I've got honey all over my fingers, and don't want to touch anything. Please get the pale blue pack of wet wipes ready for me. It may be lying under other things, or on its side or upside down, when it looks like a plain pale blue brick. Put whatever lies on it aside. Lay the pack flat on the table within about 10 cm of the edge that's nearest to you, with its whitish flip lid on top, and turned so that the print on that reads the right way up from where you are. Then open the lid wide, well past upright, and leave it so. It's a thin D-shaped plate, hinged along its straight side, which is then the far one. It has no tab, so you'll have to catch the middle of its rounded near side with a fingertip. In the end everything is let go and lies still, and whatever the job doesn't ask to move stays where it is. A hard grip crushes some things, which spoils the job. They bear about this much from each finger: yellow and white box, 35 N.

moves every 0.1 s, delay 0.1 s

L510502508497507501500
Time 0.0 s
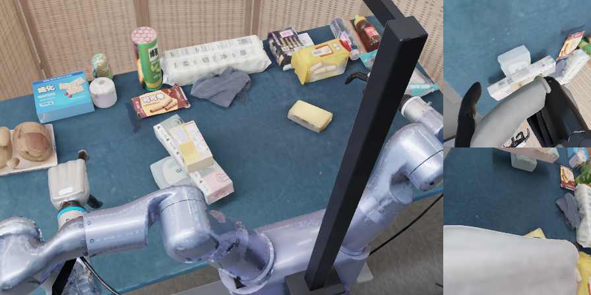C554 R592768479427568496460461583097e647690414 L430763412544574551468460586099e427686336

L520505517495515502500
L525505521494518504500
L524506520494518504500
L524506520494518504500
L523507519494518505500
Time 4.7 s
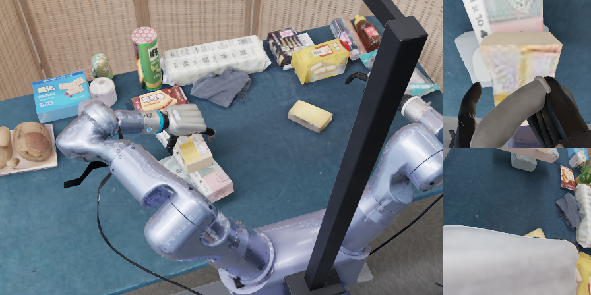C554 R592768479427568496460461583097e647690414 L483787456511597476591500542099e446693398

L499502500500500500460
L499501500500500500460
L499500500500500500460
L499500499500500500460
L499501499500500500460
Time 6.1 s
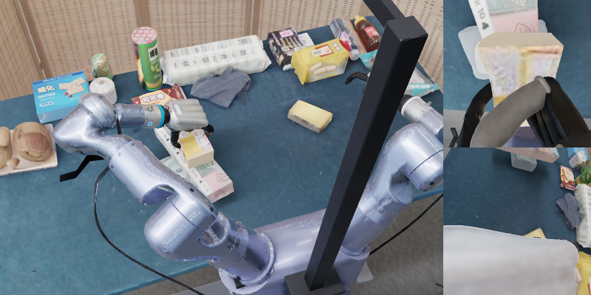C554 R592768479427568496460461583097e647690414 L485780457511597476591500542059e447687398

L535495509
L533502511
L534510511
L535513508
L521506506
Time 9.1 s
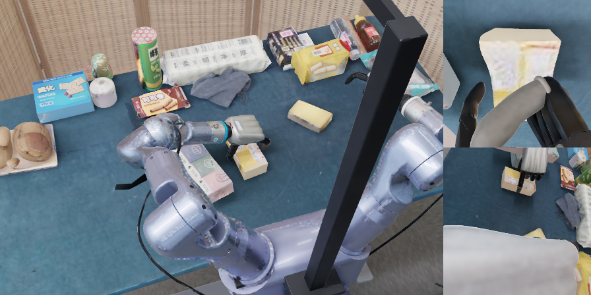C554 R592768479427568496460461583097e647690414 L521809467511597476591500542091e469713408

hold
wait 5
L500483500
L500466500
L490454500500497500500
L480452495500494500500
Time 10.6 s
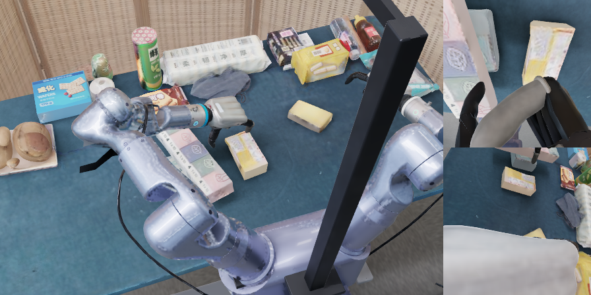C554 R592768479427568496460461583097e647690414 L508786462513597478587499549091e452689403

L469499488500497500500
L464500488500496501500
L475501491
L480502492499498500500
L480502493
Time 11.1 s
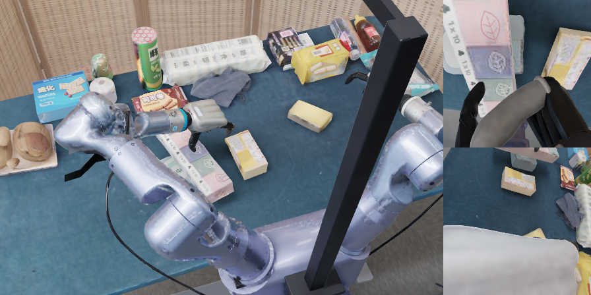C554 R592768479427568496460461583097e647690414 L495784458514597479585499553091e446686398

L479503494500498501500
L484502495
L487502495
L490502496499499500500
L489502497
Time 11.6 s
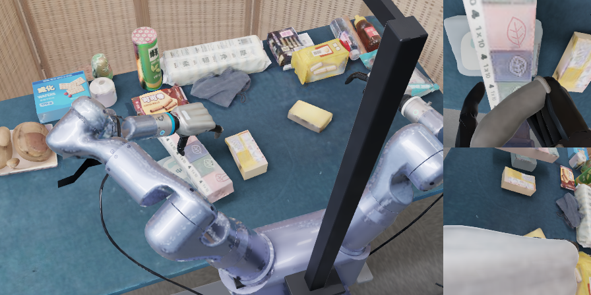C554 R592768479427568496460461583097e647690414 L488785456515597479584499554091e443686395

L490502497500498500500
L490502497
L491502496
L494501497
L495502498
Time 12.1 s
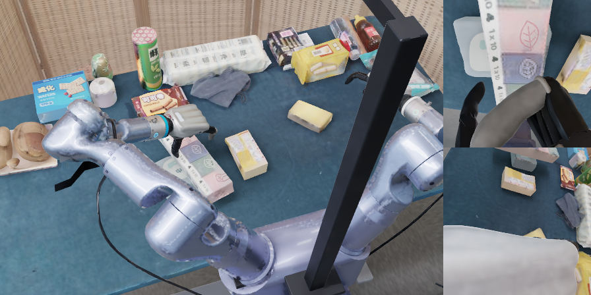C554 R592768479427568496460461583097e647690414 L485785454515597479583499556091e442686394

L497502499
L497502499
L497502499
hold
hold
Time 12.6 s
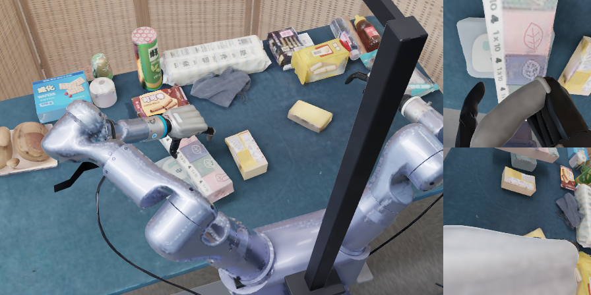C554 R592768479427568496460461583097e647690414 L484785454515597479583499556091e442686393

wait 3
L501507500
L501513501
L501517500
L500516500
L500513500
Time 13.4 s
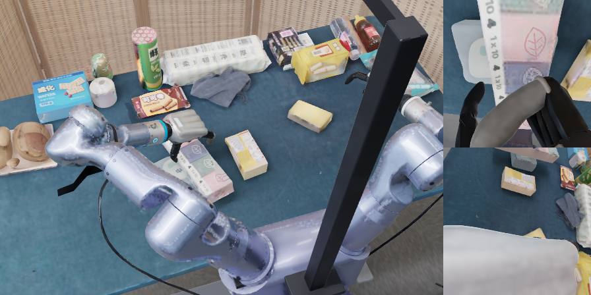C554 R592768479427568496460461583097e647690414 L484790454515597479583499556091e442691394

L500507500
L500506500
L500507500
L500507500
L500507500
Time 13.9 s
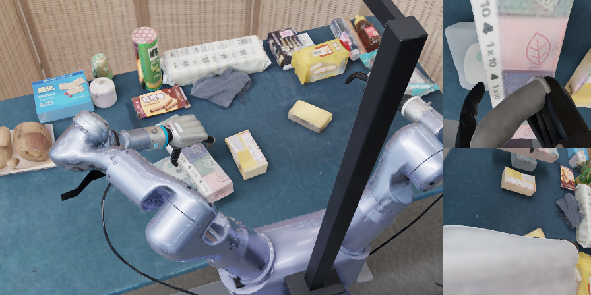C554 R592768479427568496460461583097e647690414 L484795454515597479583499556091e443695395

L500507500
L500507500
L500504500500501501460
L500501500500500501460
L500500501500500500460
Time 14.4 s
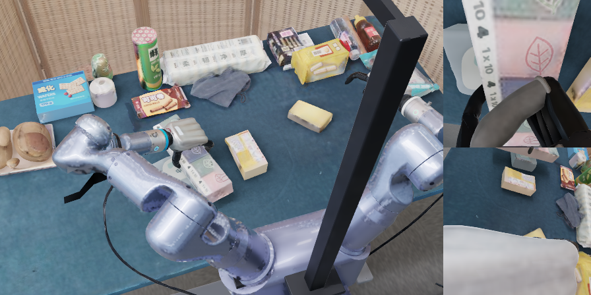C554 R592768479427568496460461583097e647690414 L484798454515597478583500556070e443698395

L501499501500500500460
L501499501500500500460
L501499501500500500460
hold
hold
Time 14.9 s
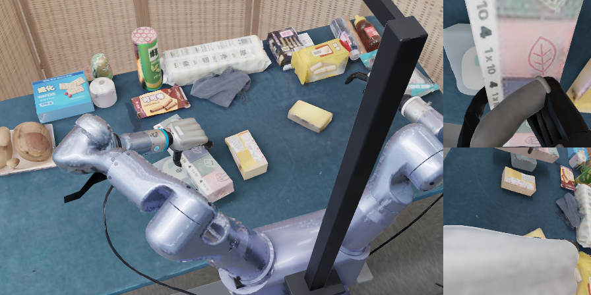C554 R592768479427568496460461583097e647690414 L484798454515597478583500556066e443697394

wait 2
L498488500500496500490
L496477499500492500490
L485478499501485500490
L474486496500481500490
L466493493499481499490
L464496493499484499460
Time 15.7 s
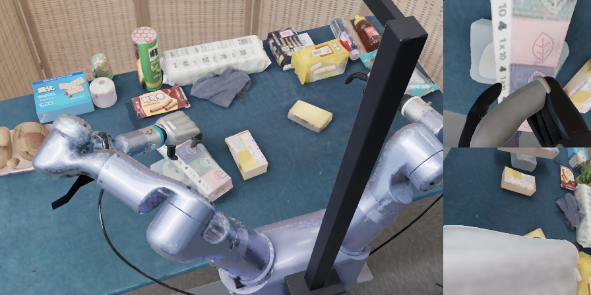C554 R592768479427568496460461583097e647690414 L477789453518597483570500572033e436689387

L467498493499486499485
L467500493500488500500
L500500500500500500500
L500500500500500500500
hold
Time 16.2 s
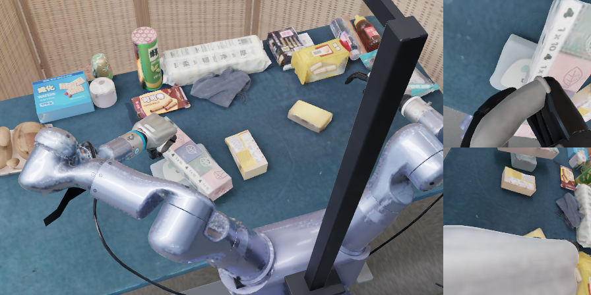C554 R592768479427568496460461583097e647690414 L466788451521597486558500582000e432688380

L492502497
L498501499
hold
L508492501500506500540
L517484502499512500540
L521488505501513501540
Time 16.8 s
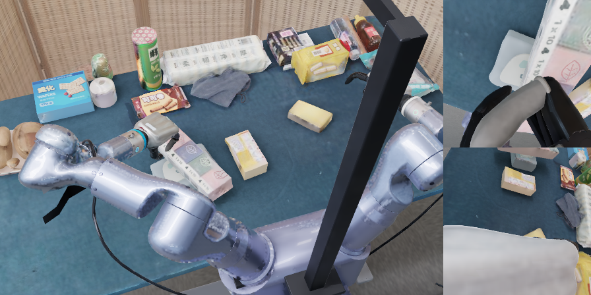C554 R592768479427568496460461583097e647690414 L468786451522596484561500580023e433686381

L517498504501510502540
L514504501499506501540
L512502502500505500534
L510502501500504500520
L508502501500504500509
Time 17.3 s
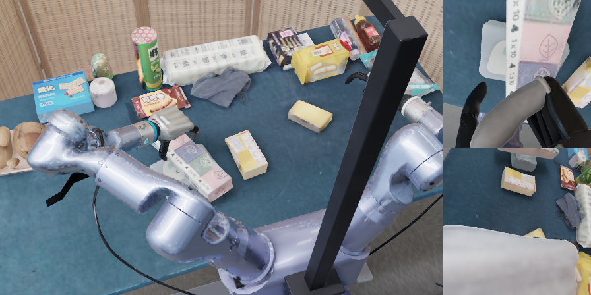C554 R592768479427568496460461583097e647690414 L476785453518597482571500570088e436684386

L507502501500503500500
L507502501500503501500
L507502501500503500500
L506502501
L503502500
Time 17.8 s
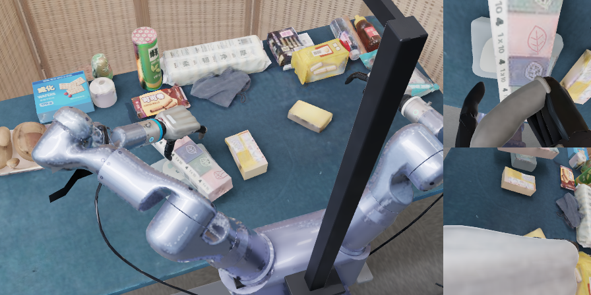C554 R592768479427568496460461583097e647690414 L480785454518597481575499567091e438685389

hold
hold
hold
L503506500499501500500
L503513500499502500500
L501518499
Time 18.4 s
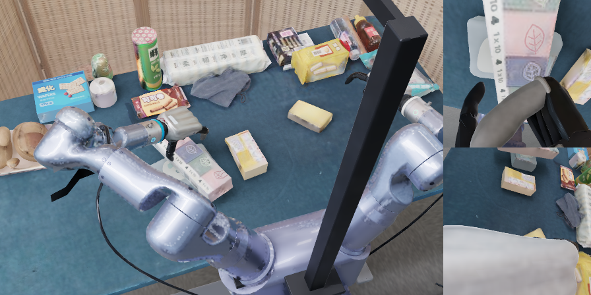C554 R592768479427568496460461583097e647690414 L481787454518596480575500566091e439687390

L500518499
L498516499
L498510499
L498508498
L498509499
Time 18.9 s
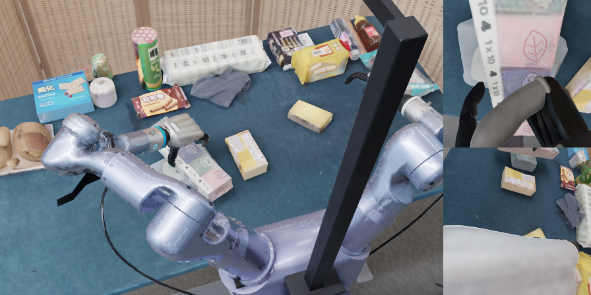C554 R592768479427568496460461583097e647690414 L481794454517596480576500565091e440693391

L498509499
L498508499
L498508499
L498509499
L499507498
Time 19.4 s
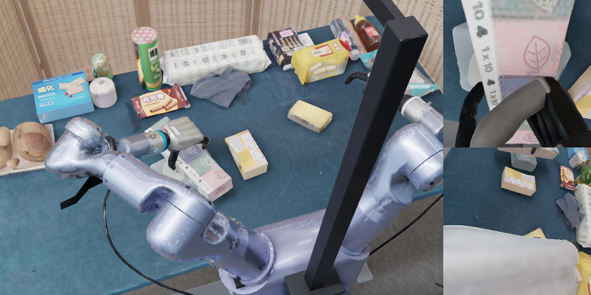C554 R592768479427568496460461583097e647690414 L481797454517596480576500565091e440696392

L498504498500500500460
L498502499500500500460
L498501499500500501460
L499501499500500501460
L499501499500500500460
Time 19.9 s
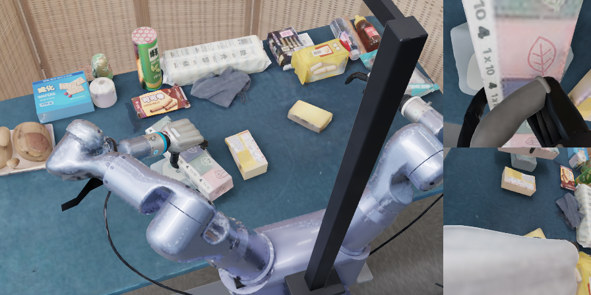C554 R592768479427568496460461583097e647690414 L481799454517597480576500565066e440697391

L499501499500500500460
hold
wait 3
L498487500500497500490
L497473499500495500490
L490472502501489499490
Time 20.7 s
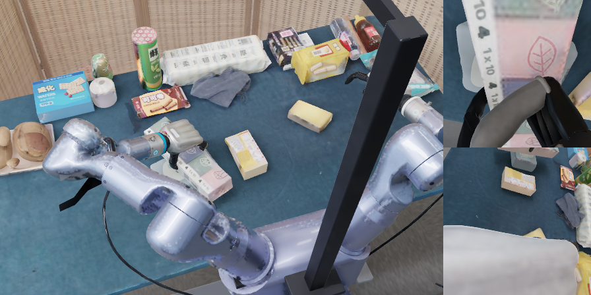C554 R592768479427568496460461583097e647690414 L480796453516597480575501566066e439695390

L482479501501483499490
L472489496499482499490
L468492496500484498490
L471494497501487499490
L472496497500488499490
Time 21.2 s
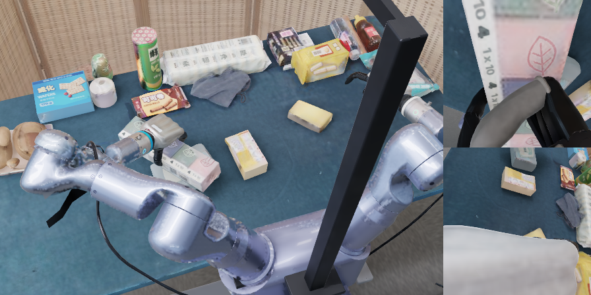C554 R592768479427568496460461583097e647690414 L468790451520597485556501583066e432689379

L470496497501489499490
L465497496501489500490
L478497499501493499490
L478497501502493499490
L471499499502492500490
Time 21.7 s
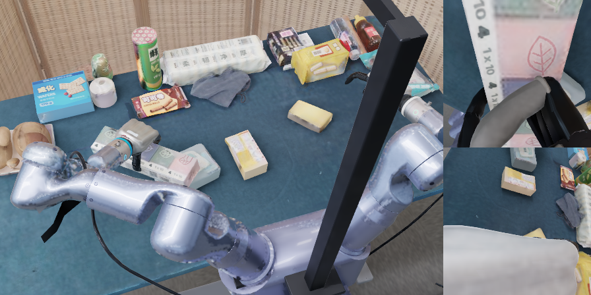C554 R592768479427568496460461583097e647690414 L454790448524596488541501591066e429688372

L463501496501490500490
L477499499501494500490
L477500499501494501490
L471501499502492500490
L463503497502490500490
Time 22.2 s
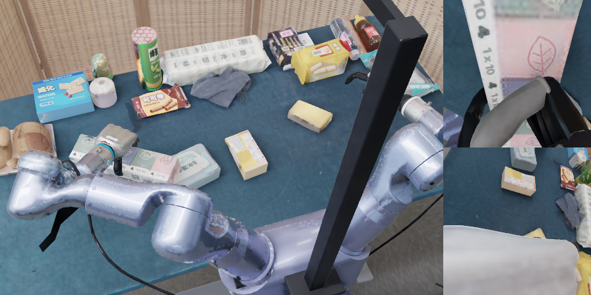C554 R592768479427568496460461583097e647690414 L439791445525597491528501596066e428689368

L479501499501494500490
L480502499501494500490
L472503498501491499490
L464505496501489500490
L478502499501494500490
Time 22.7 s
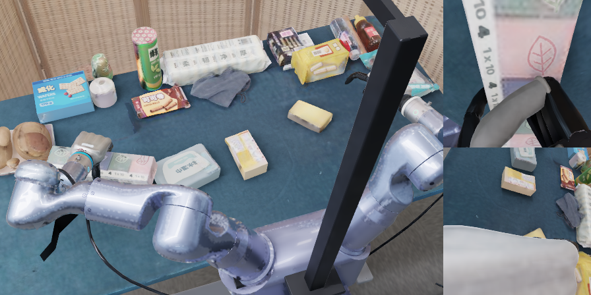C554 R592768479427568496460461583097e647690414 L424794442526597495513501599066e427692365

L480504499502493500490
L473507499502490501490
L467509496501487499490
L471509499501486500490
L476510500501486500490
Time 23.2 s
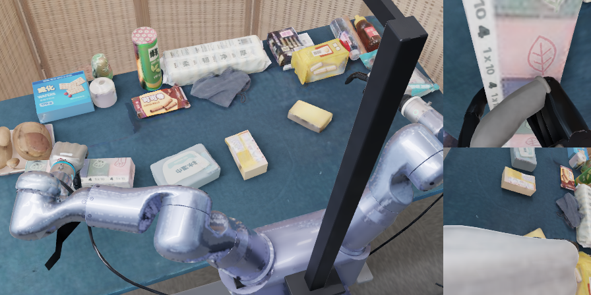C554 R592768479427568496460461583097e647690414 L410799439525597500495502600066e427697363

L483509500502487498490
L489503502502493500490
L496504503502495499490
L497507504501495500490
L496508503501495500490
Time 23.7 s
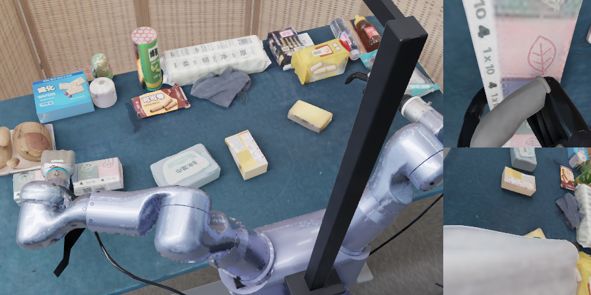C554 R592768479427568496460461583097e647690414 L404804438525597504480501598066e427702362

L497505504502495499490
L497502504502497500490
L498502504
L497503505
L498504504
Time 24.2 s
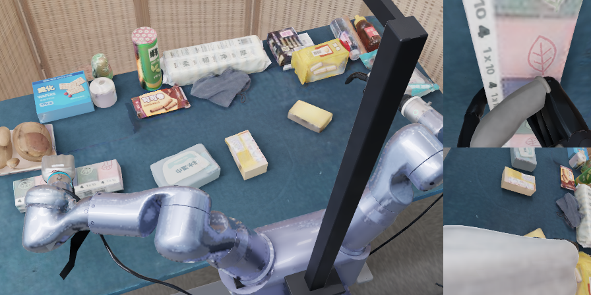C554 R592768479427568496460461583097e647690414 L404808438526597505475501597066e428706362

L499503504
L499500504501500501537
L499498504501500501537
L499497504502500500524
L500497504501500500506
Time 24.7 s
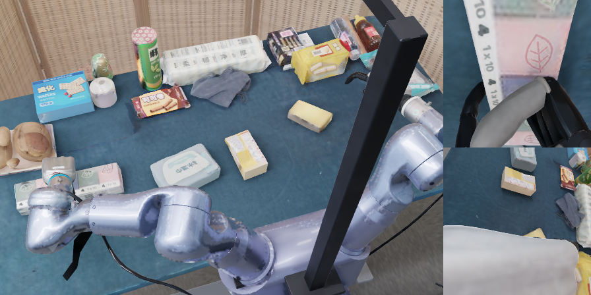C554 R592768479427568496460461583097e647690414 L403810438525597506475501597090e428708363

L499498503
L500498503
L500498503
L499498502
L499498501
hold
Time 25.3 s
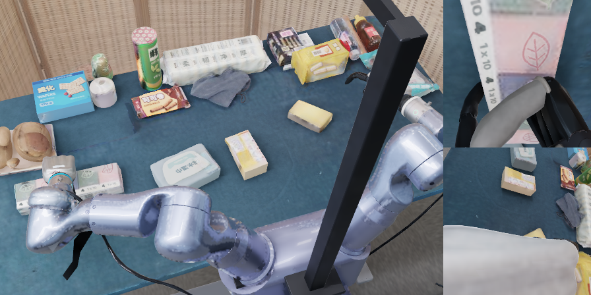C554 R592768479427568496460461583097e647690414 L403810439525597506475501597091e428708363

hold
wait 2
L500484500
L500468500
L513463504498496499500
L529468505495492498500
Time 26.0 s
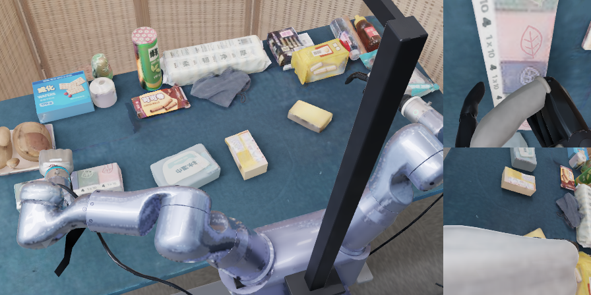C554 R592768479427568496460461583097e647690414 L404801439523597505475501597091e427701363

L540482508496492494500
L534493505497493496500
L534498504497495498500
L522498503498497499500
L521499504498497499500
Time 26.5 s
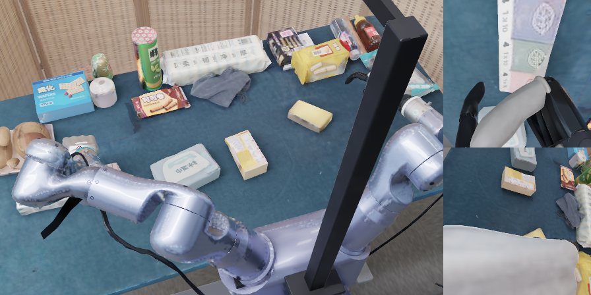C554 R592768479427568496460461583097e647690414 L421794442527596501466508594091e430688375

L528501504497496499500
L539501507498497498500
L523501503
L522502502498498500500
L528502504498497500500
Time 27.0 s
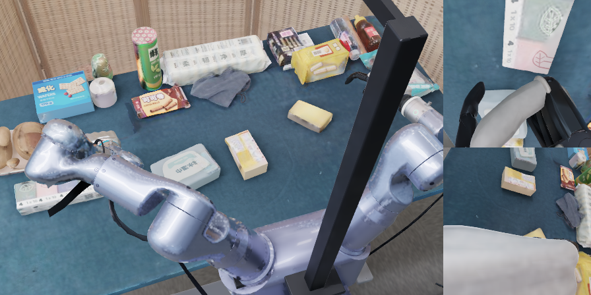C554 R592768479427568496460461583097e647690414 L434793445528596500461512591091e435687384

L540503506498498498500
L523501504
L523501504498498499500
L529502504498497499500
L539502507498498498500
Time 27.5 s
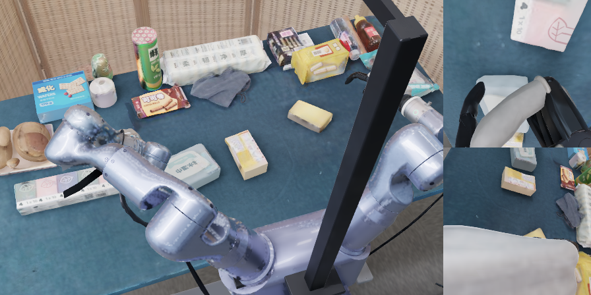C554 R592768479427568496460461583097e647690414 L448794447529596498457515589091e442689394

L523501504
L522501505499498500500
L527501505498496500500
L537501506498498498500
L523500505
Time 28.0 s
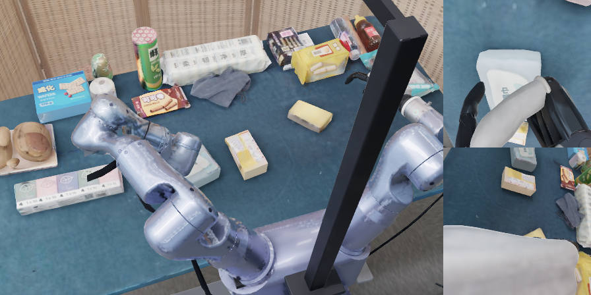C554 R592768479427568496460461583097e647690414 L464795450531595496455519587091e451692402

L517501503499498500500
L517500503
L519500503499499499500
L514500503499498499500
L510500502
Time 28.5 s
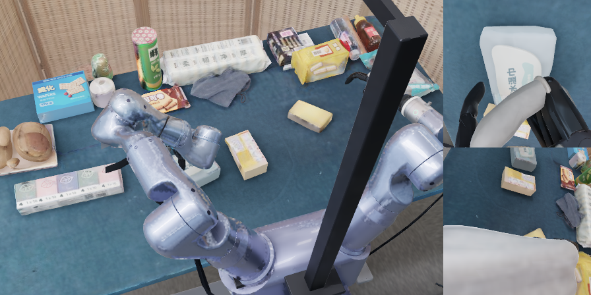C554 R592768479427568496460461583097e647690414 L473794452532595495452521585091e459694407

L509500501
L507501501499499500500
L507501502
L508500501
L508500501499499499500
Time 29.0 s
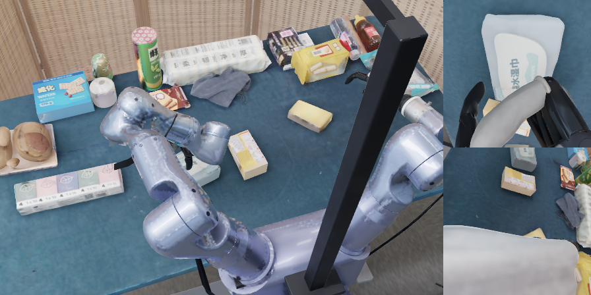C554 R592768479427568496460461583097e647690414 L477794453533594495451522584091e462694409

L505501501
L502501500
hold
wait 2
L501508499
L501515499
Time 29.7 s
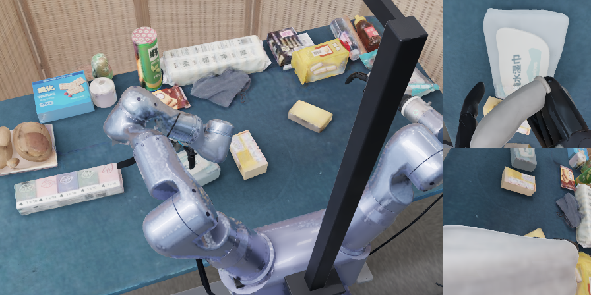C554 R592768479427568496460461583097e647690414 L479795453533594495450522584091e463695409

L499520498
L499521498
L499513499
L501510495
L502510493
